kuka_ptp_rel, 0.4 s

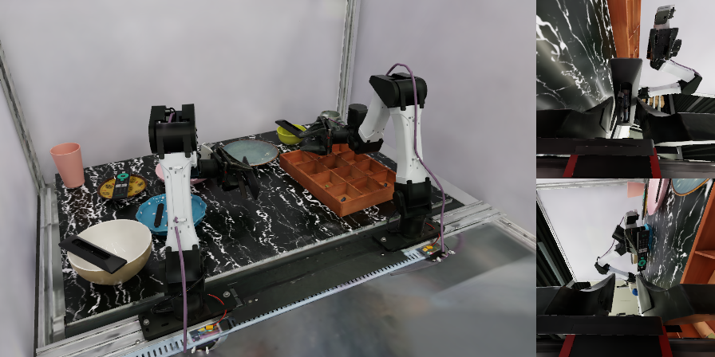R joints -9 114 44 69 -78 90, 365 -185 154, 36 93 0, 0 0 -100, 40. L joints -18 122 66 21 65 -52, 362 16 89, 6 -97 -25, -8 -25 96, 44. Camera -633 421 705, 78 -37 -51, -44 -90 0

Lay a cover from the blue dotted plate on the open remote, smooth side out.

R: PTP_REL {A1 0.32, A2 0.05, A3 0.36, A4 -0.12, A5 -0.28, A6 0.10}
R: GRIP(39.9)
L: PTP_REL {A1 -1.59, A2 -0.07, A3 5.24, A4 -16.63, A5 -6.73, A6 11.70}
L: GRIP(27.8)
